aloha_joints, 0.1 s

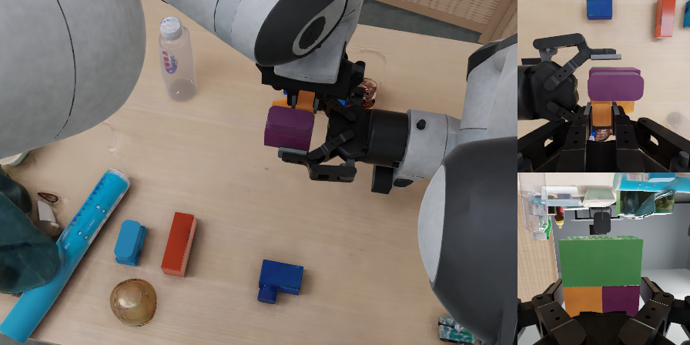R joints 17 26 -19 -131 94 82 -20, 479 -5 210, 0 100 1, -100 0 1, 83. L joints -8 7 -21 -118 2 124 106, 497 -23 251, -1 0 -100, 2 100 0, 20. Camera 76 -33 897, 42 7 -90, 17 -99 0
[-0.135, 0.117, -0.375, -2.065, 0.043, 2.170, 1.845, 0.24, 0.299, 0.457, -0.330, -2.279, 1.632, 1.431, -0.346, 0.98]

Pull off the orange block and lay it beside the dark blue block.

[-0.135, 0.118, -0.375, -2.065, 0.043, 2.170, 1.845, 0.00, 0.299, 0.458, -0.333, -2.282, 1.634, 1.440, -0.350, 1.00]
